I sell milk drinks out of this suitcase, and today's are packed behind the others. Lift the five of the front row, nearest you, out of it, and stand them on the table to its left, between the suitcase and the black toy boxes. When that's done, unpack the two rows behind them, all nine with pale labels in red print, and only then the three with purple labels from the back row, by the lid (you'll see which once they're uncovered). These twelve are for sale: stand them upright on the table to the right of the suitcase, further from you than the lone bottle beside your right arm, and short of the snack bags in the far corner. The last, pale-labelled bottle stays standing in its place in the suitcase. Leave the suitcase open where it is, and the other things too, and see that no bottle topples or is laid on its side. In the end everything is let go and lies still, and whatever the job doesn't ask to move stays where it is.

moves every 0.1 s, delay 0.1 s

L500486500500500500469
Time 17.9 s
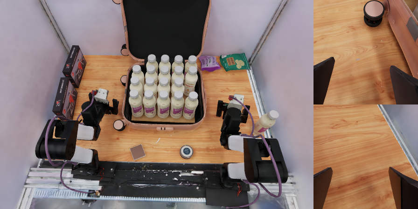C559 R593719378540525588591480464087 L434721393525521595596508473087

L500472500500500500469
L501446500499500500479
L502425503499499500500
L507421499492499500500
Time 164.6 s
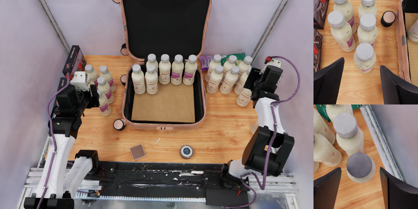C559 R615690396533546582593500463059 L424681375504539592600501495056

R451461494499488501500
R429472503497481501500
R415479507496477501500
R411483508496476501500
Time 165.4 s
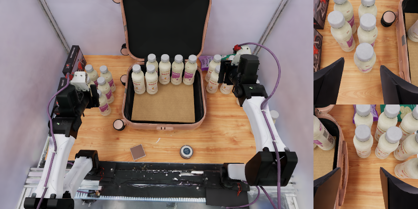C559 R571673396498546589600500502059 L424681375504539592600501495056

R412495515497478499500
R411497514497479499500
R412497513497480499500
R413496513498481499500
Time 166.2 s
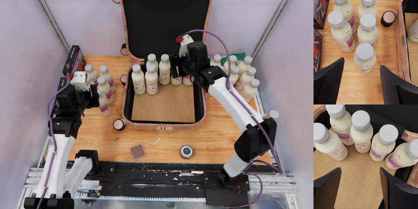C559 R515669404459547578589500546059 L424681375504539592600501495056

R430507511499489499500
R449509509499492499500
R464509508499495499500
R480507505499497499500
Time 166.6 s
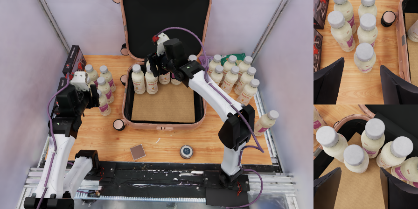C559 R494671407450548572582500557059 L424681375504539592600501495056

R488503503
R491501501
R492500500
R492500500
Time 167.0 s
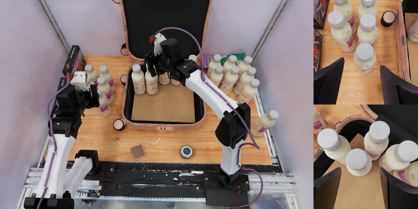C559 R492672408450548572582500557059 L424681375504539592600501495056

R493502500
R495503500
R498504500
hold
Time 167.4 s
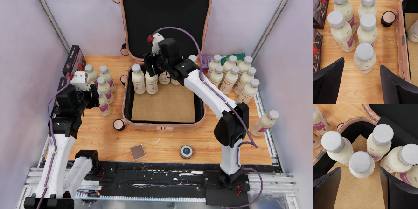C559 R490673409449548571581500558059 L424681375504539592600501495056

hold
hold
hold
hold
R500498500
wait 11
R497506504
R495514508
R492523512
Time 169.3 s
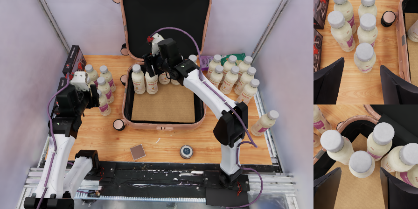C559 R490673409449549571581500558059 L424681375504539592600501495056

R490533516
R491538515
R493538512
R496529508
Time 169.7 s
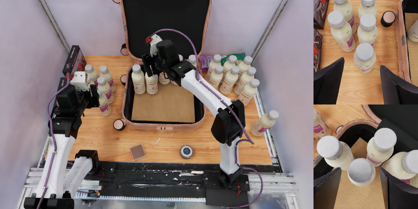C559 R488677412449547572581500558059 L424681375504539592600501495056

R498519505
R500514503
R501515502
R501516502
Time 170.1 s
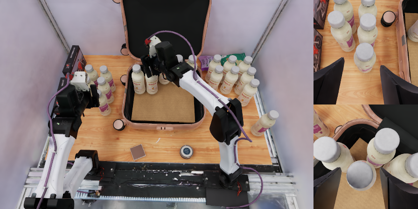C559 R487679413448547572581500558059 L424681375504539592600501495056

R501516501
R501514501
R501511502
R501507502
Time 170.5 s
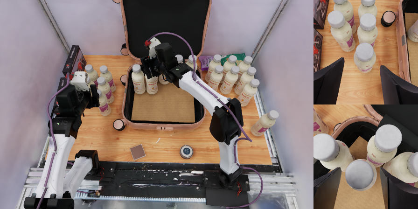C559 R487682413449548571581500558059 L424681375504539592600501495056

R500504501
R500501500
hold
hold
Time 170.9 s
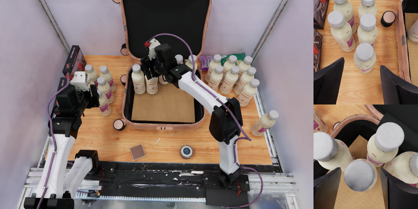C559 R487683413449549571581500558059 L424681375504539592600501495056

R501499500500501500465
R500499500500501500465
R500499500500500500476
R501499500500500500485
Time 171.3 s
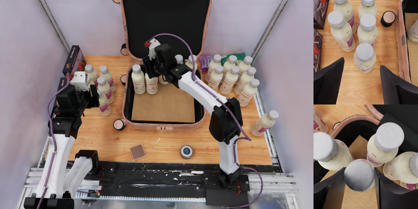C559 R487683413449548571581500558040 L424681375504539592600501495056

R501499500500500500485
R500499500500500500485
R499475501504500503490
R499451502508500506490
R501422500510500507490
R504393498513501509490
R510373497516502511490
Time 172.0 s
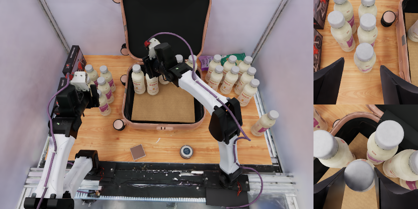C559 R487681413450551570581500558040 L424681375504539592600501495056

R519365494518503513490
R537387489515505510490
R554414487511508507490
R575442485506512504490
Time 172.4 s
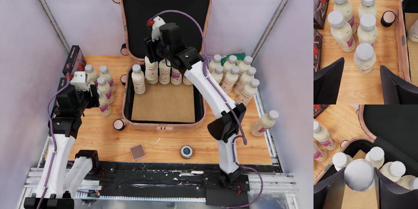C559 R491653412448540575582500557040 L424681375504539592600501495056

R590445479506514504490
R598438476510517506490
R598428476515518507490
R594428479519518508490
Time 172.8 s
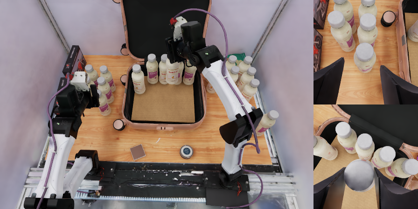C559 R517655410462550578590500543040 L424681375504539592600501495056

R591437482519519506490
R590451486517520505490
R588458491517521504490
R585468495518521503490
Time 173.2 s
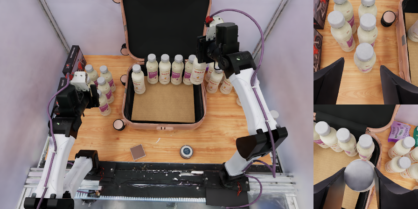C559 R547651405480549585597500523040 L424681375504539592600501495056

R583474496519521502490
R575484498521519501490
R570490502522518500490
R560498507523515499490
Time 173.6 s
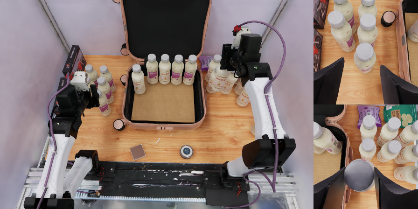C559 R574662402501552586600500499040 L424681375504539592600501495056

R553503512524513498490
R543502517525510497490
R536497519525508496490
R525485521526506496490
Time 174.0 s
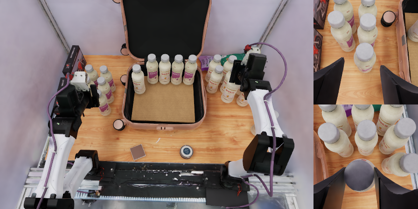C559 R591685400514554583599500484040 L424681375504539592600501495056

R519477524527504495490
R512470524526502495490
R509467523523501495490
R506486514512501498490
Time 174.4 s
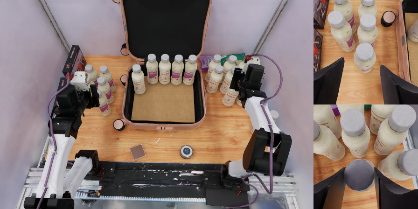C559 R595695401517550585598500480040 L424681375504539592600501495056

R504507506502501500490
R504504504
R504499504
R503499502
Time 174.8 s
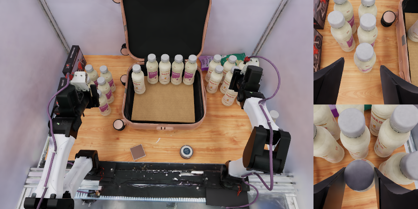C559 R595697402517549586598500480040 L424681375504539592600501495056

R503499502
R503499501
R503499502
R503499501
R502499501
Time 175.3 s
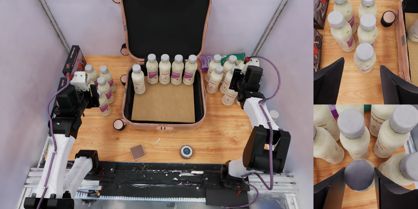C559 R595697402517548586598500480040 L424681375504539592600501495056

hold
hold
hold
R500499500500500500520
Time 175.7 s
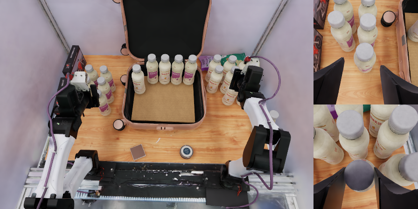C559 R596697402517548586598500480040 L424681375504539592600501495056

R500499500500500500520
R500499500500500500517
hold
R499501499
